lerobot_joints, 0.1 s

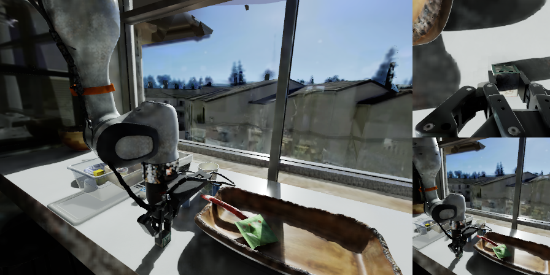R joints -12 16 -3 -153 3 170 -109, 390 -111 26, 0 0 -100, -100 0 0, 30. Camera 89 -414 389, 84 49 -22, 51 -86 2
{"j1.pos": -12.4, "j2.pos": 15.7, "j3.pos": -2.7, "j4.pos": -153.4, "j5.pos": 3.4, "j6.pos": 170.3, "j7.pos": -108.9, "grip.pos": 34}

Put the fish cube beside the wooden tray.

{"j1.pos": -12.4, "j2.pos": 15.7, "j3.pos": -2.7, "j4.pos": -153.4, "j5.pos": 3.4, "j6.pos": 170.3, "j7.pos": -108.9, "grip.pos": 63}
